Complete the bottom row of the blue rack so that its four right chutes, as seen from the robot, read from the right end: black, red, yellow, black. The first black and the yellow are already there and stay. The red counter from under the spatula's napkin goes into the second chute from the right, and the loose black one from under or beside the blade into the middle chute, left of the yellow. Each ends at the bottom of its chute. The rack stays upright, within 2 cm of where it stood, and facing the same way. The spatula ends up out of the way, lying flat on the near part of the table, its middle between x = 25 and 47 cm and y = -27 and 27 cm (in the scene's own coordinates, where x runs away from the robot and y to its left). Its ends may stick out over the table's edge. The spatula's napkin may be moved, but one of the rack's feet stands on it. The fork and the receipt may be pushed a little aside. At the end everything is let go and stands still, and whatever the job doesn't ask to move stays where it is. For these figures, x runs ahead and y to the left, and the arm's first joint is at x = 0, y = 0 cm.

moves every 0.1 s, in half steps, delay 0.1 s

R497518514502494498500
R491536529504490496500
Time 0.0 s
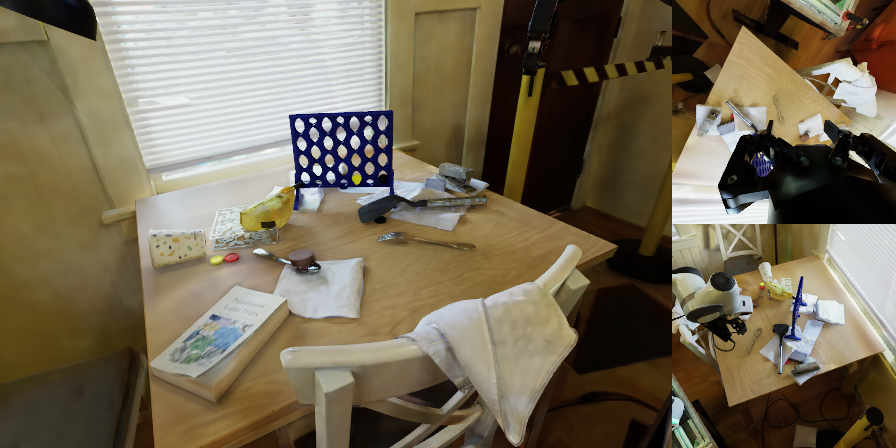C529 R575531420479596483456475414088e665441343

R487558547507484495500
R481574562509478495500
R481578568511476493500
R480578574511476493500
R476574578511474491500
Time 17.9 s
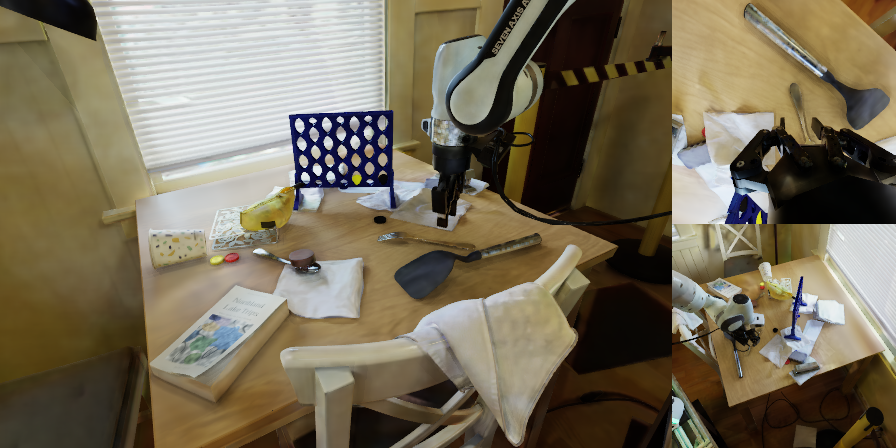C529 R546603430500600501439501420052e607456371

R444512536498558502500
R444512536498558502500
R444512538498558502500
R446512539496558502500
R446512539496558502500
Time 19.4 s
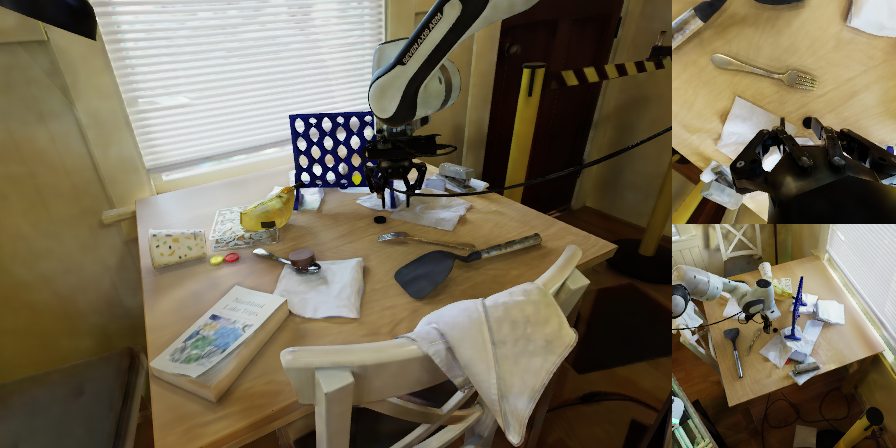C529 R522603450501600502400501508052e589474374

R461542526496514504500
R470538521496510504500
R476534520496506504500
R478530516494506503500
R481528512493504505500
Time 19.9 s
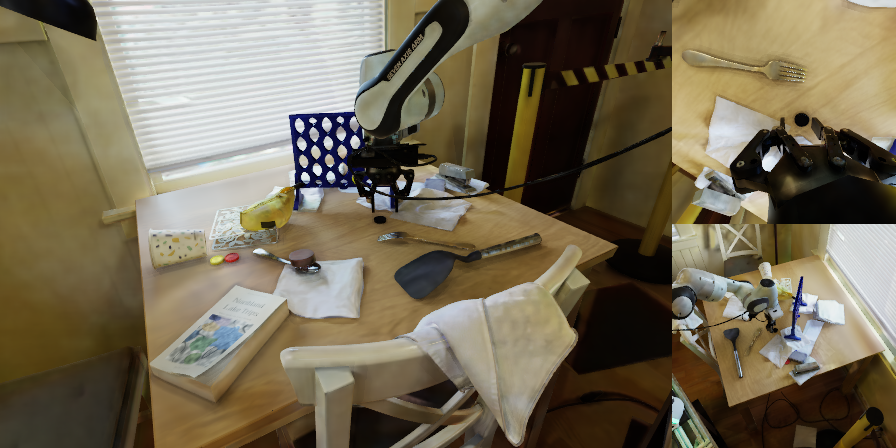C529 R517608454502600503401502514052e584481376

R481528510493504505500
R483524508493504505500
R485524505491504505500
R488524503491504505500
R490520501491504505500
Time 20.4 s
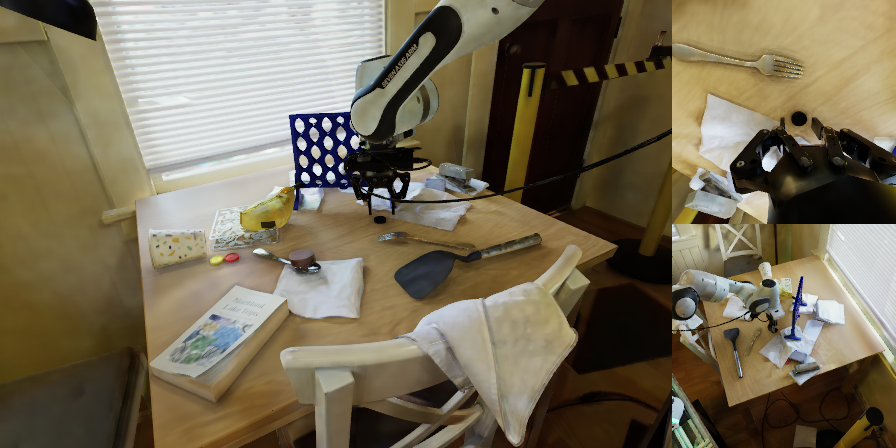C529 R516610456503600504401502515052e583484377

R490518499491504507500
R490514497491504507500
R490514497491504507500
R490512497491504507500
R490512497491504507500
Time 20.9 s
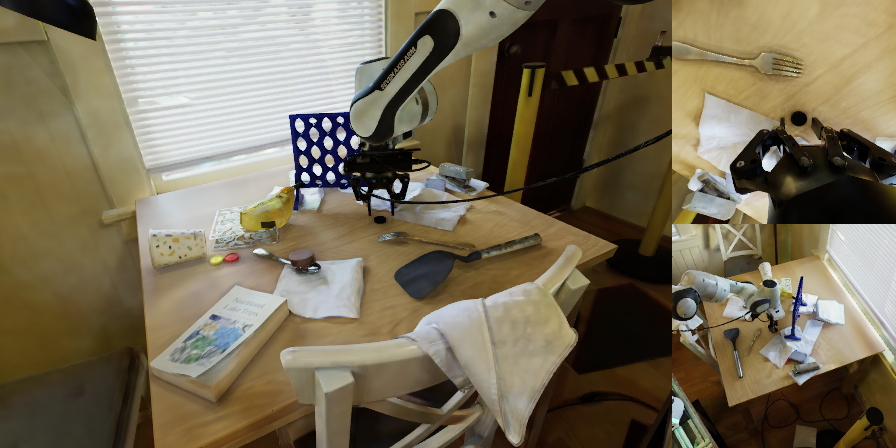C529 R515611456502600503401502515052e583485378

R494512499493502505500
R496508500
R498504500
hold
hold
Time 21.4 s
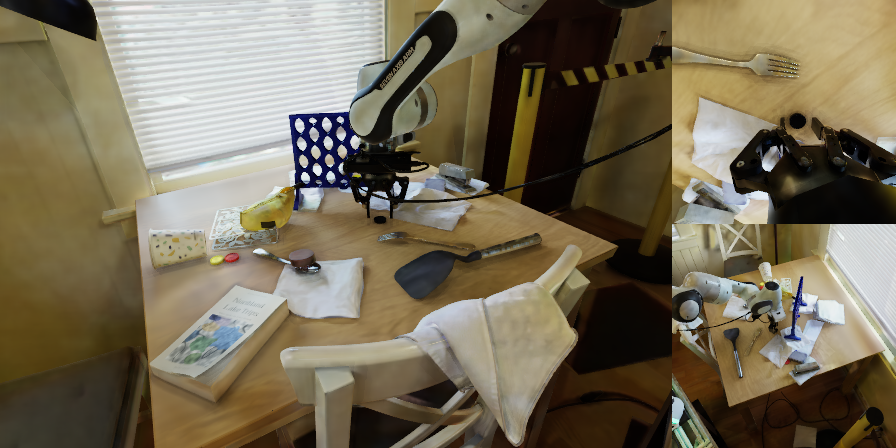C529 R514613456500600500401500517052e583486380

hold
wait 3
R502502498
R500506498
R500512498
R498516498
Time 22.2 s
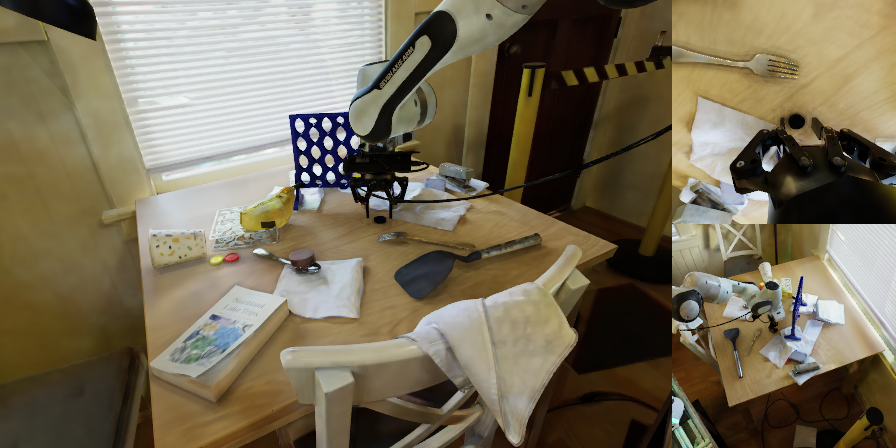C529 R514613456500600500401500516052e583487380

R498518500
R496518502
R496512504
R496510504
R495506506502500500493
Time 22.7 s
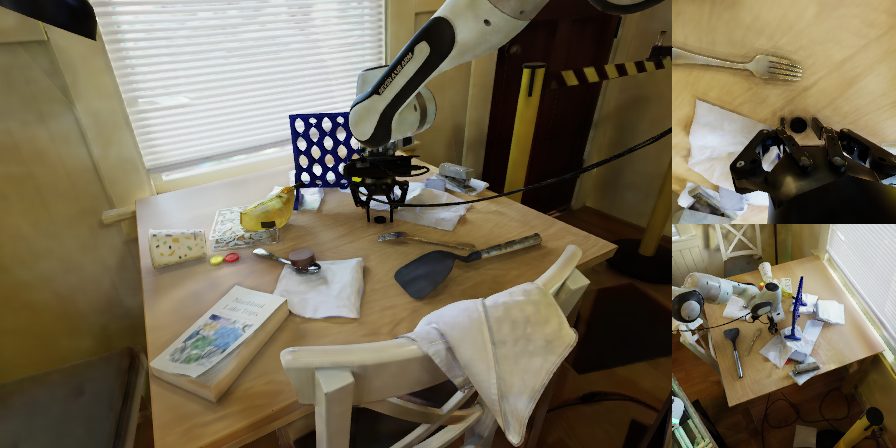C529 R515615455501600499401501516052e582488380

R495506506502500502493
R495506506502500502488
R495506506502500502494
R495506506502500502490
R497508506502500500495
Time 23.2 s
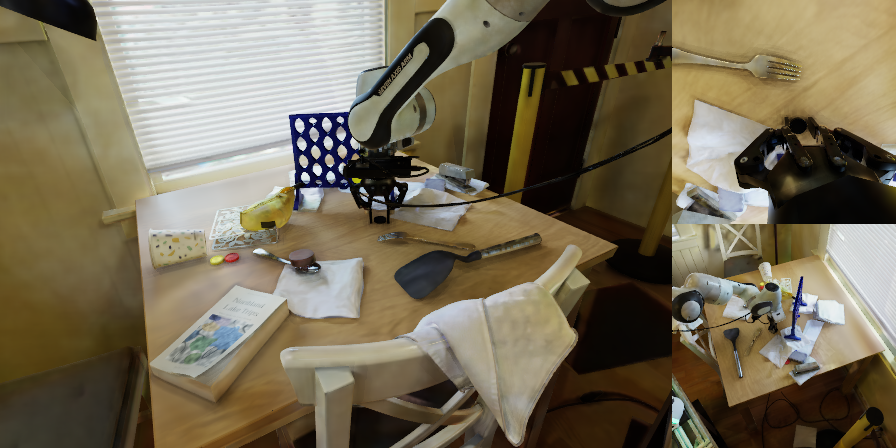C529 R514615455500600499401501516038e582488380

R497508506502500500492
R500510504
R500510504502502500493
R502512502
R502510502502502500470
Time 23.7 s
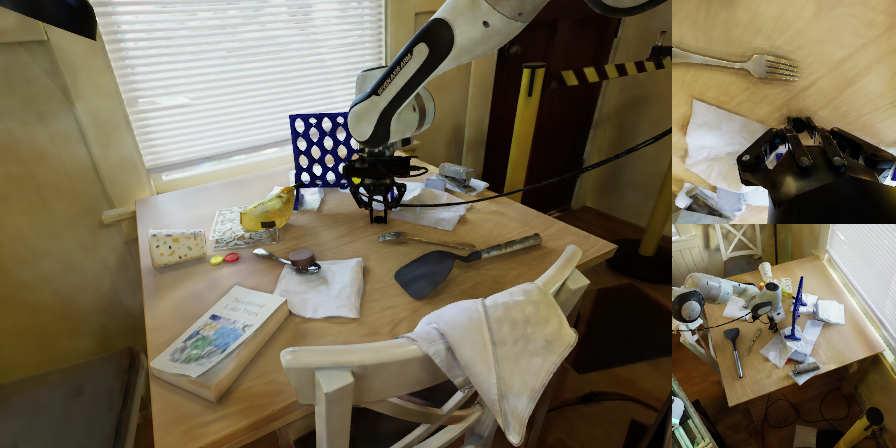C529 R514615455500600499401500516030e582488380

R502510502502502500470
R502510502502502500470
R502510502
R502510502
R502510502
R502510502
R502510502
R502510502
R502510502
R502510502
R502510502
R502510502
R502510502
R502510502
R502510502
R502510502
R502498502
R500486500
R499464490500496498490
R498444478500490498490
R499428456499476494490
R501416434495464491490
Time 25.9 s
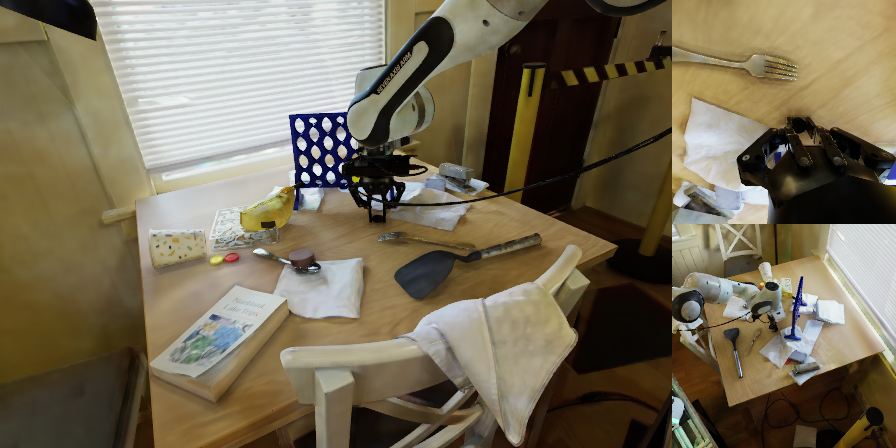C529 R512613455499600500401499512030e582487379

R505418432493454487490
R512426439492450485490
R518440460492446483490
R518450478492446483490
R515454492492444483490
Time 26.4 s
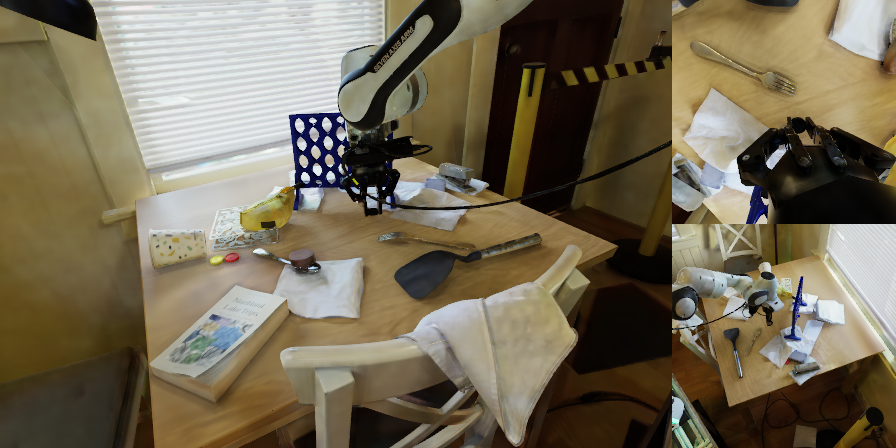C529 R510605447505600497401504485030e584483377

R508456499492444483490
R505458507494444483490
R503460510494444483490
R501466512494444483490
R499470512494444483490
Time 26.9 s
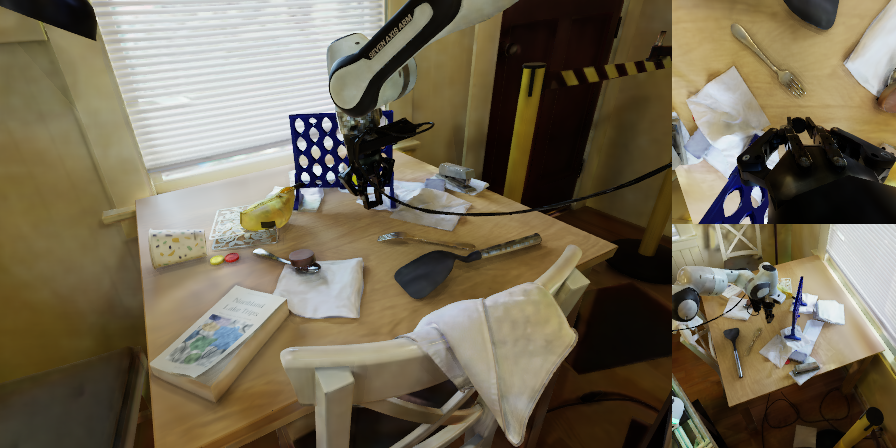C529 R510598446514599494415509449030e584484379

R497472514496444483490
R496470516496444483490
R496470516496444483490
R496468516496444481490
R496466518498444482490
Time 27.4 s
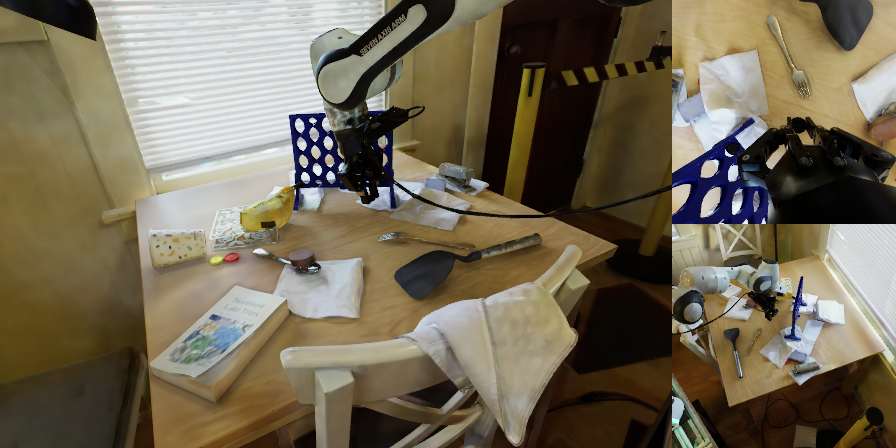C529 R508595447523597496438511422030e583488381

R494466517498444484490
R494466517498444484490
R496466518498444484490
R496466518498444484490
R496464518498444484490
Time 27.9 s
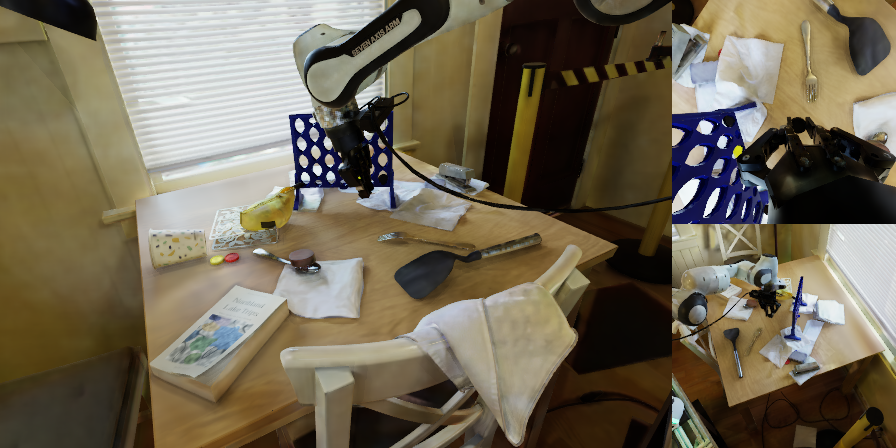C529 R507592449530595501470510405030e581493382

R494464517498444484490
R494464517498444484490
R494462517498444484490
R494462517498446484490
R494462517498446484490
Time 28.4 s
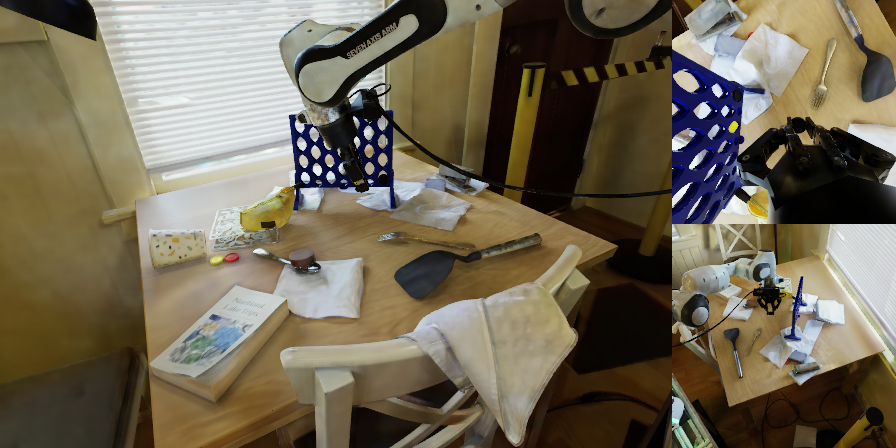C529 R505588450534594507502507400030e580496383

R494462517498444484490
R494462517500444484490
R494460517500444484490
R494456517506448481490
R492452517514452479490
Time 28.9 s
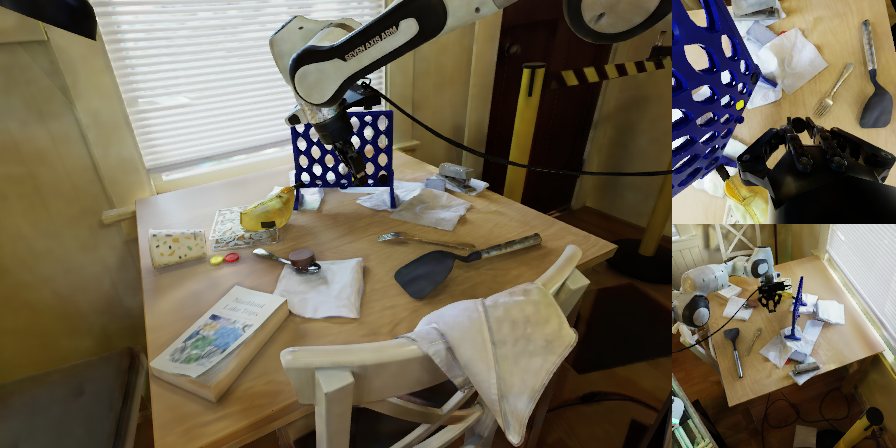C529 R504585453537592516539500408030e579497381

R488446517525456474490
R486442517533458473490
R484436520541460472490
R486436523545462473490
R487436525545462473490
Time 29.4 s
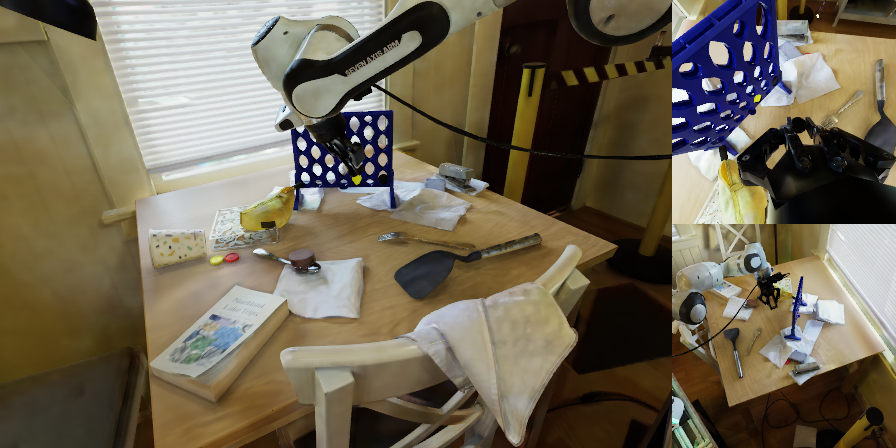C529 R501578456542582539561506421030e577497376

R489438527545462473490
R489438529545462473490
R489436529545462475490
R489436529545462475490
R489434525545460475490
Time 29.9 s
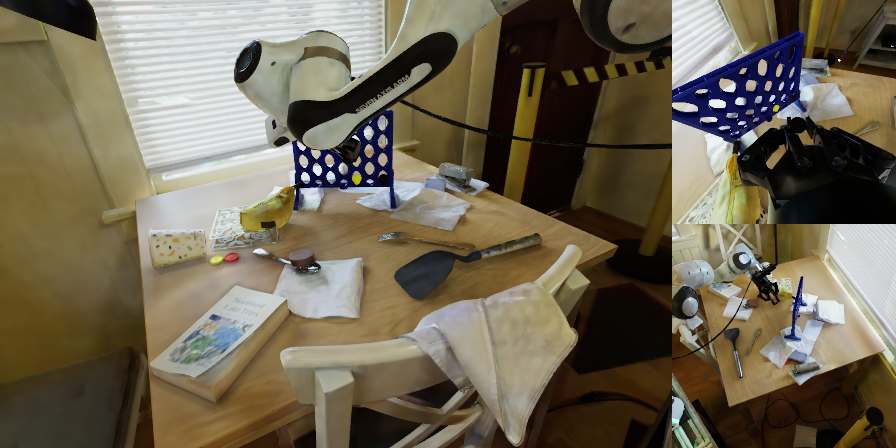C529 R498572459543564563577511437030e575497369

R492430523543460474490
R494428519543462476490
R494426515541462476490
R497426514541462478490
R497426510540462480490
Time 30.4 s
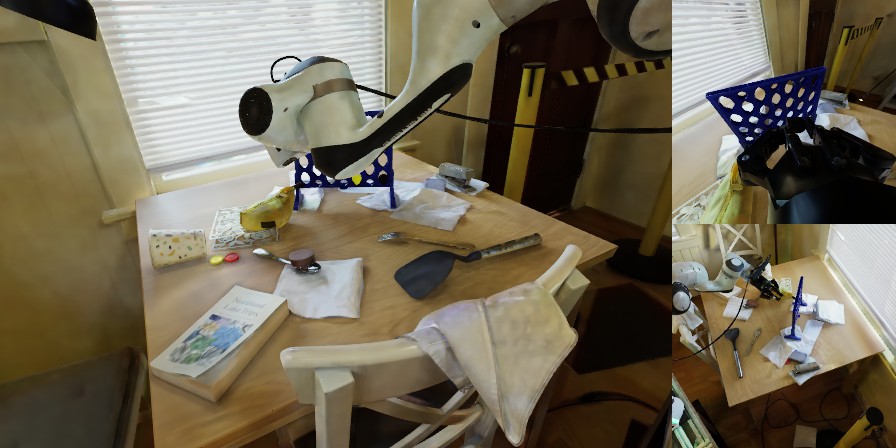C529 R494563465533536587592508462030e574495360

R497428508538462482490
R499430506538464482490
R499432506536464484490
R503438506532470487490
R505442507525474493490
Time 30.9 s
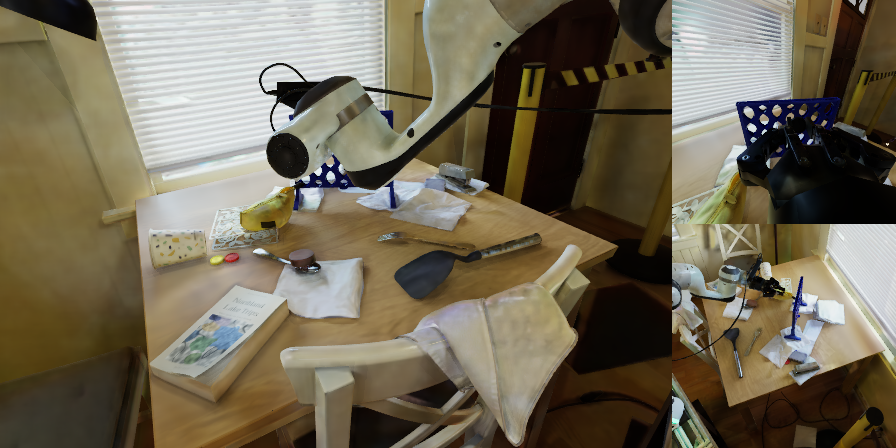C529 R491555469517509598599500483030e574493354

R508448505518480498490
R508452503514484501490
R508460497508490503490
R507468493504492504490
R505472490502492504490
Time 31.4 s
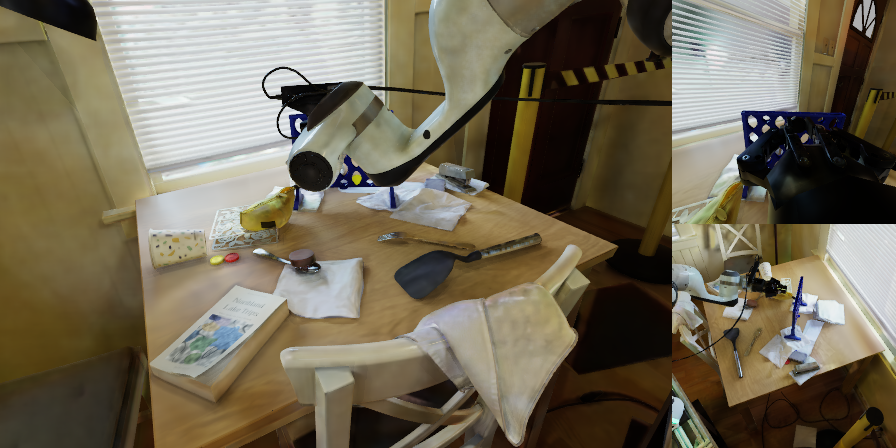C529 R491552471511501599599498489030e574492352

R505472490501492506490
R505472490501494506490
R507474491499494506490
R509478491500496504490
R513488493
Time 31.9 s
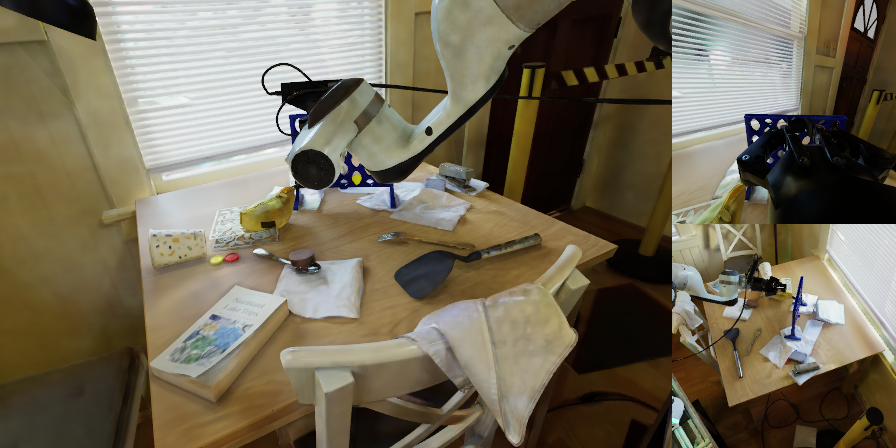C529 R490548470508499600600500492030e574491351

R514498497
R510506501
R506508503
R500506504
R496502502
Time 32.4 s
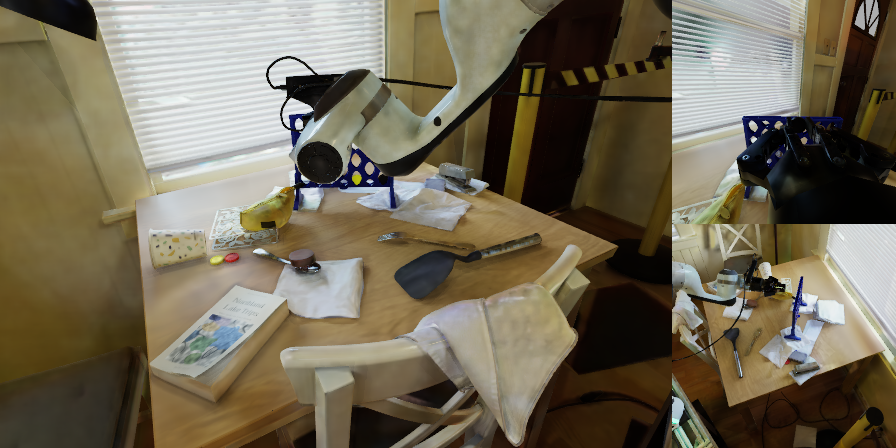C529 R493548469508501600600500492030e576487350

R494500501
R494500501
R494500501
R494500501
R494500501
R494500501
R494500501
R494500501
R494500501
R498500502
R500500504
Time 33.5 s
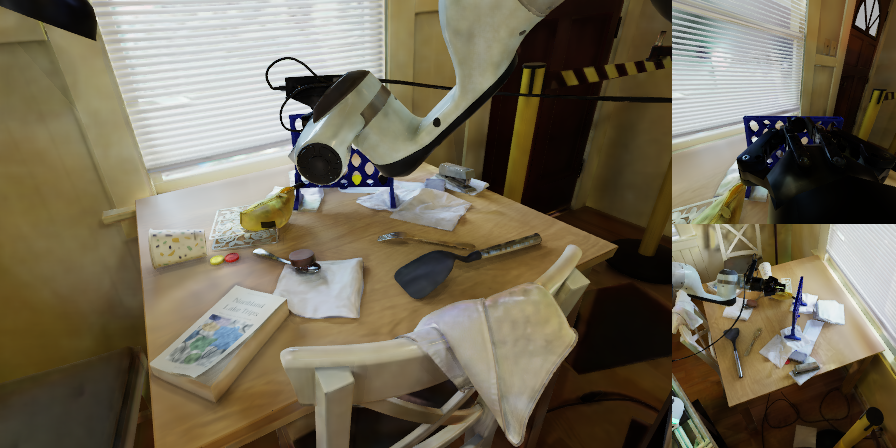C529 R492548469507500600600500493030e576488350

R502500504
R502498504
R504498504
R504498502
hold
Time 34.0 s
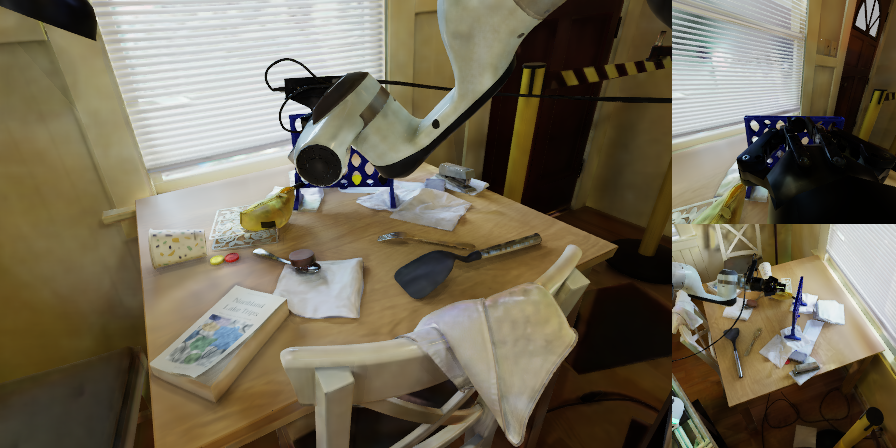C529 R492548470507500600600500493030e575488350

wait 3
R503494512
R503488526
R505478551498504500490
R505472569
R502474575498504498490
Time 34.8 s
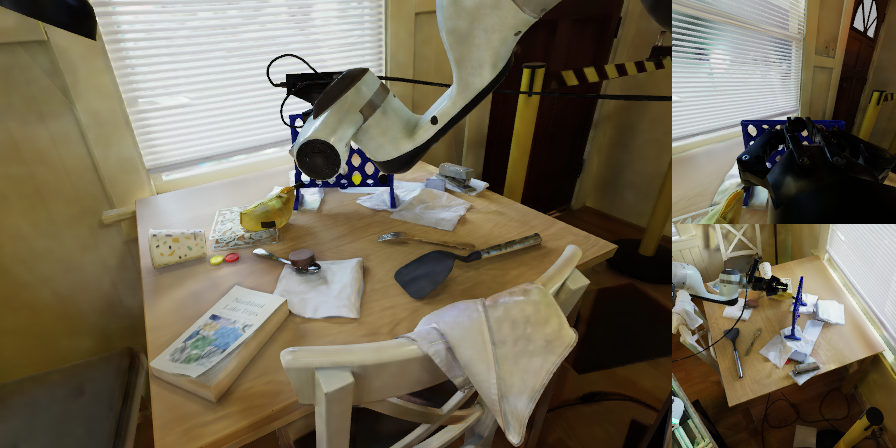C529 R493546473509499600600501491030e575488352

R498482572
R493494552
R490506537
R487512527
R486518517
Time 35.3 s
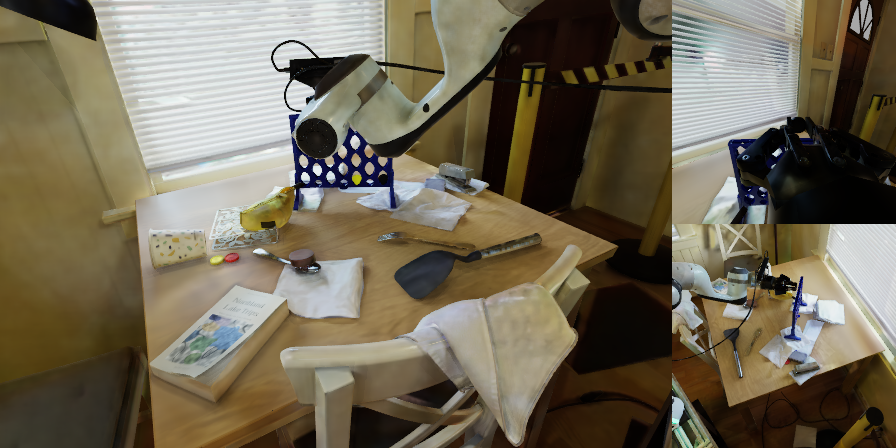C529 R495542485512499599599500488030e575490358

R487522513
R489524509
R489526507
R489528505
R490528503
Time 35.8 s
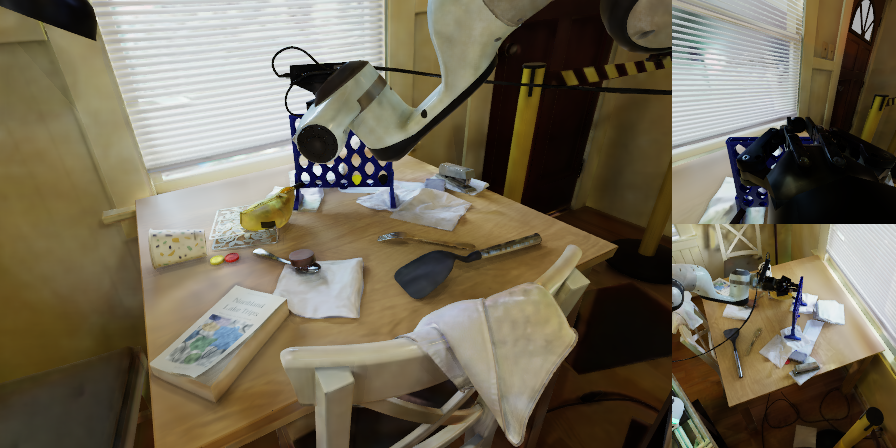C529 R495544486512498599599499488030e574492359

R490528503
R492528503496498504490
R492526501496498504490
R492524501495498506490
R494520501493500505490
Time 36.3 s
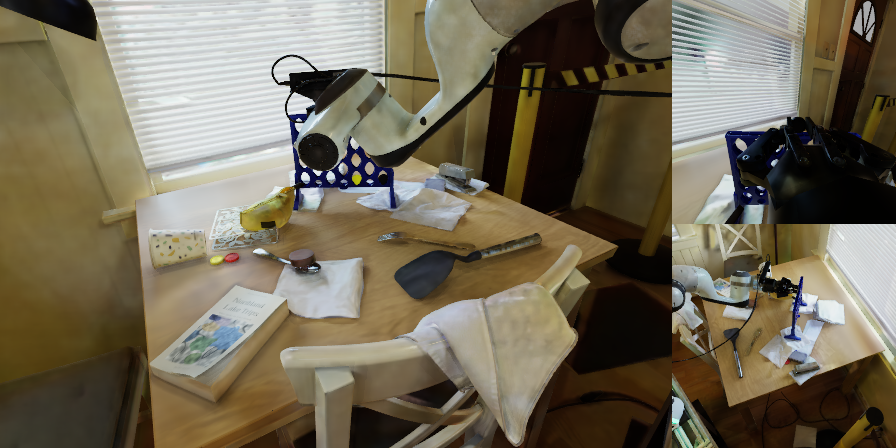C529 R494547486511497599599498489030e574494360

R494516501493500505490
R496514502493500505490
R496514502493500505490
R496514500493500505490
R496514500495498506490
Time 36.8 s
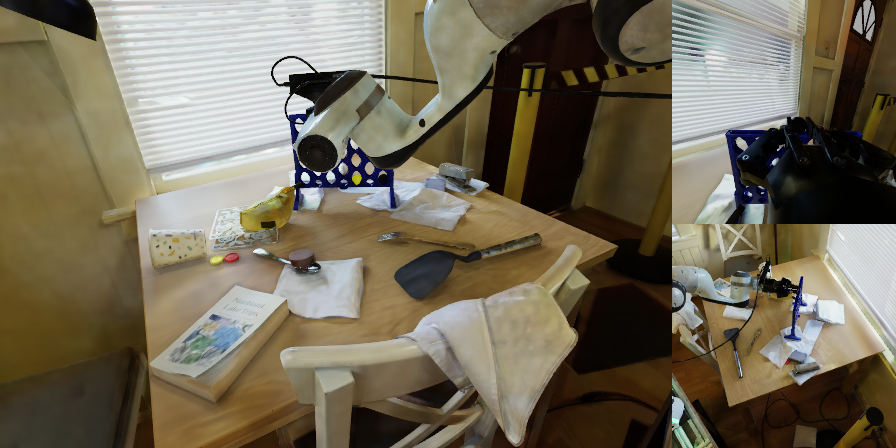C529 R494548486512499599599499488030e574495360

R496510500
R498506502
R498506500
hold
hold
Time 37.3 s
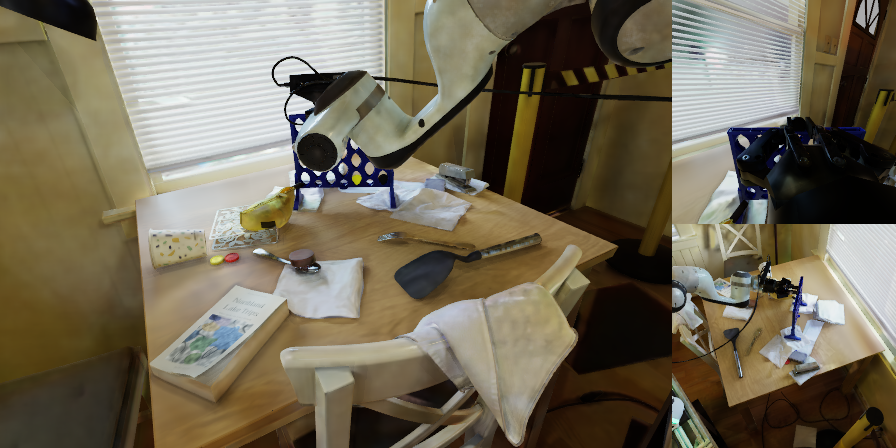C529 R493549487511500599599500489030e574495360

hold
hold
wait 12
R502496500500500498514
R502496500500500498512
R502496500500500498512
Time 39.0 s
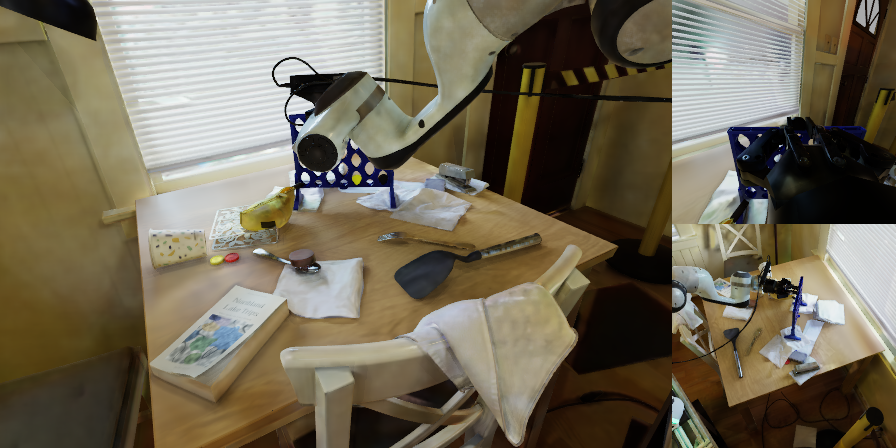C529 R493550487511500599599501489036e574495360

R502494500500500498506
R500490498
R501484494
R498476478
R498468462
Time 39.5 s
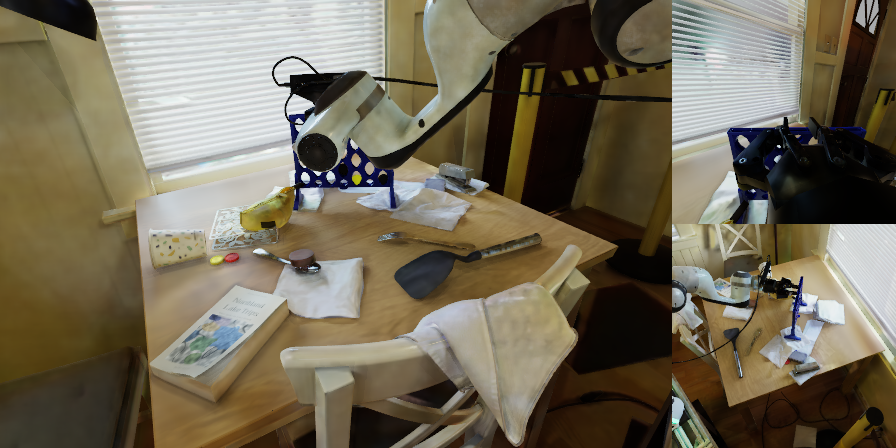C529 R493549487511500599599501489042e574495360

R506474438494502499500
R522484424486506501500
R553508421473510505500
R576530424461514508500
R596548432451514511500
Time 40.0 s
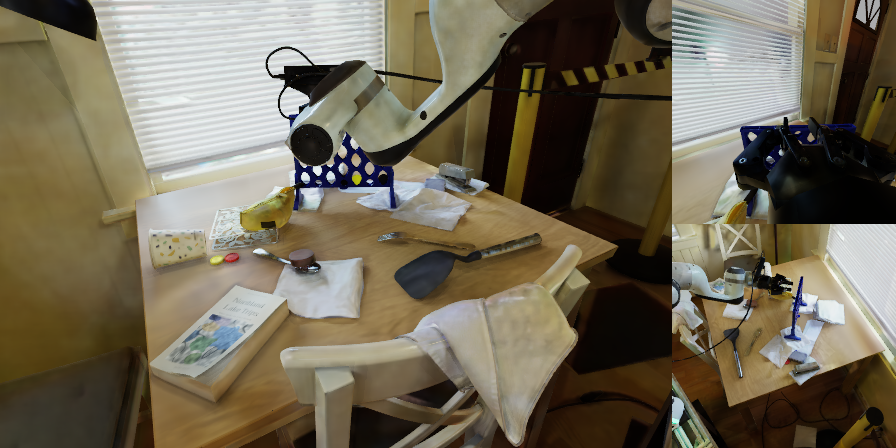C529 R493547477511507599599504488042e576488356

R601556436444514512500
R582548450453510509500
R580550448453508511500
R580556446448508513500
R567550455457506510500
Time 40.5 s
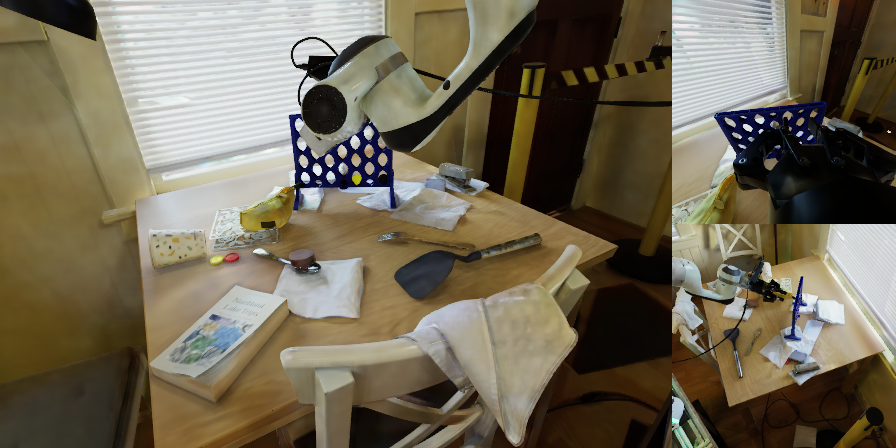C529 R506555470518531593597508479042e583475355

R569550451453506511500
R574552447450506513500
R561544452457504512500
R569546451454504513500
R574550449450506515500
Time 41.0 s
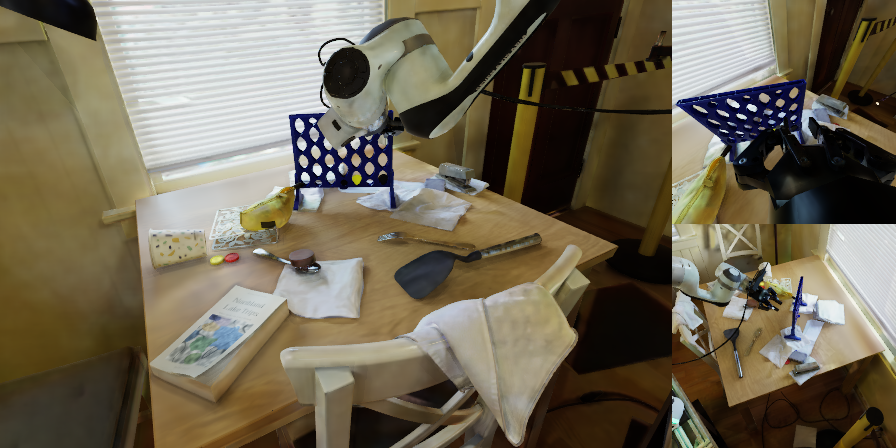C529 R515562465519550584596510473042e590467358

R561542454459504512500
R568542469457504512490
R575546480452504515490
R562540484461504512492
R566538499460504514493
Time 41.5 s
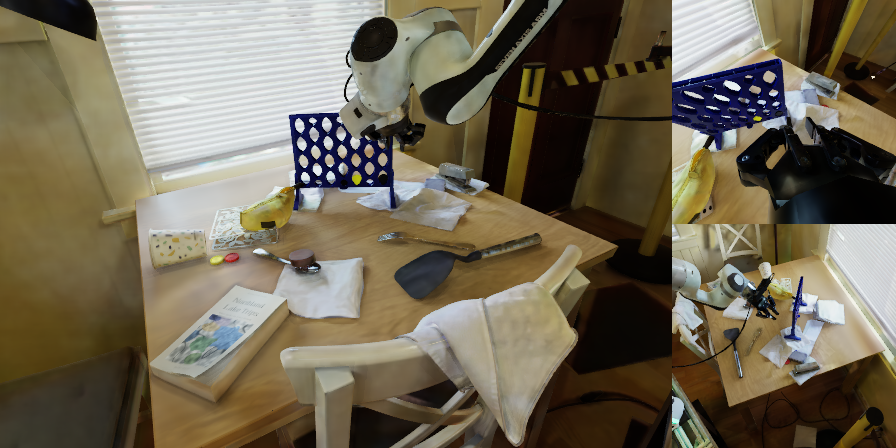C529 R527571462518572567593509465031e598460364

R566540507458504514493
R558538506460504514495
R563538515460504514493
R564540519458504516493
R557536514462502514493
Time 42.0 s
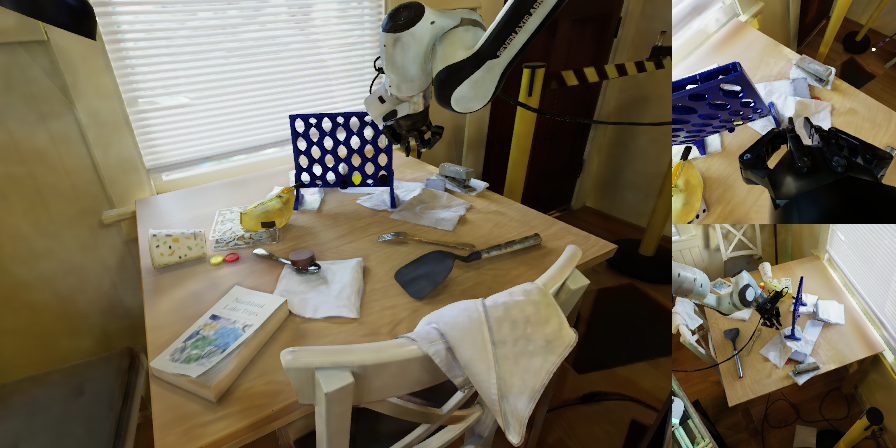C529 R538578467516585551591508458021e603458371

R560536518462502516493
R562538519460504516493
R553534514464502516495
R554536520464504516493
R556538524462504516493
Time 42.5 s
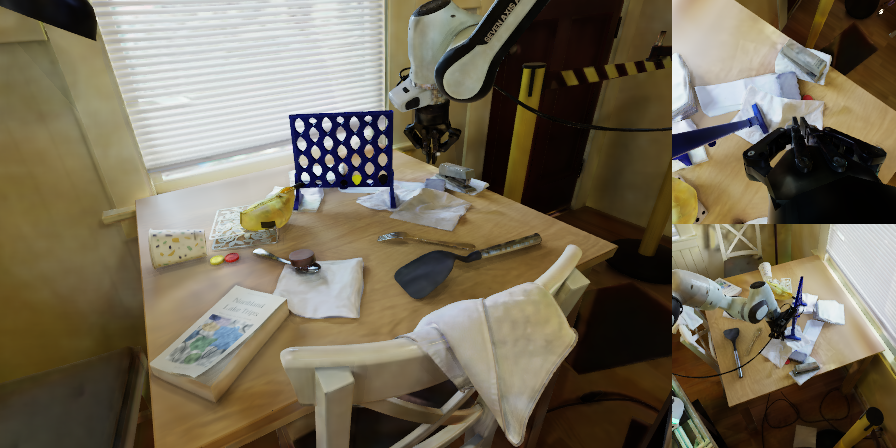C529 R551585474511596527587504452010e609459382

R546536521466502515493
R550546525467504513495
R545552527467504511500
R534548520469502509500
R525552515475500507500
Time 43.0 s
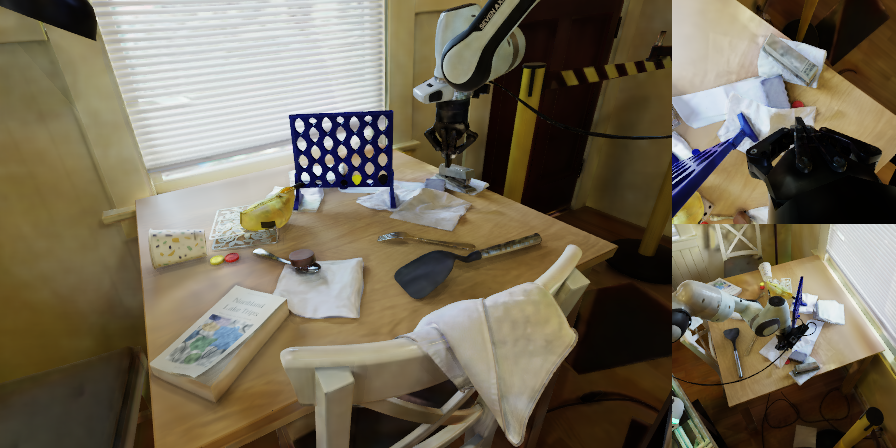C529 R563592480503600509585502447000e614461391

R515552508481498506500
R508550501485498505500
R504546498488498503500
R500538498492498503500
R498532498494498503500
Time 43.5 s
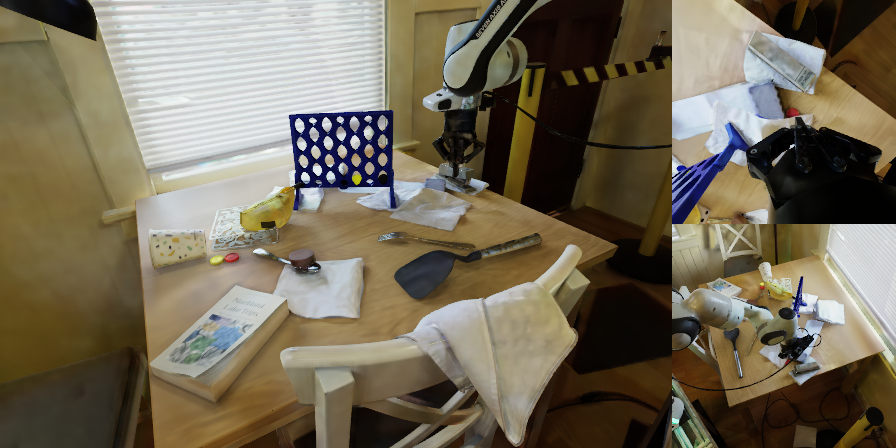C529 R567600481501600502584500446000e615465397

R496528498496498504500
R496526500
R496526502
R494522503
R492522503
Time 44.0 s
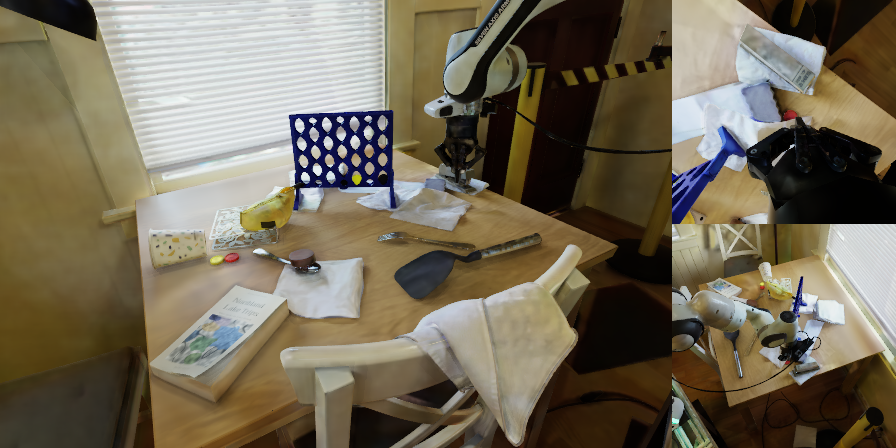C529 R568603480502600500584499446000e615467398

R492520503
R490516503
R490514503
R490512503
R490510503
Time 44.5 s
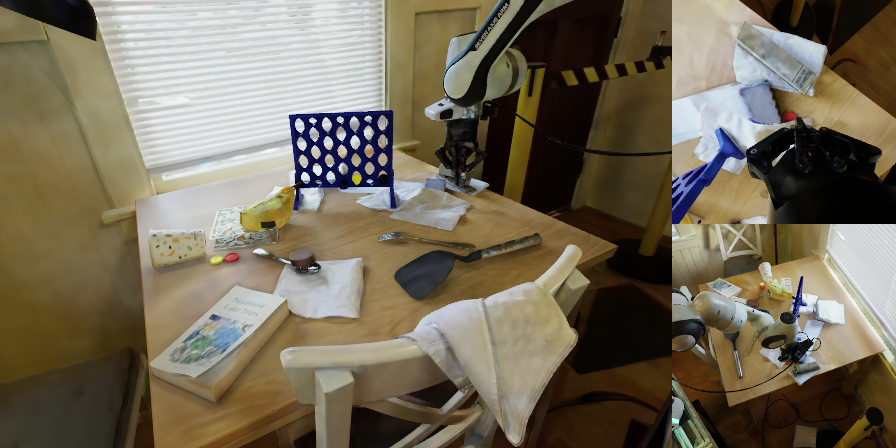C529 R568605480501600500584499446000e615467399

R492508503
R496506504
R498504504
hold
hold
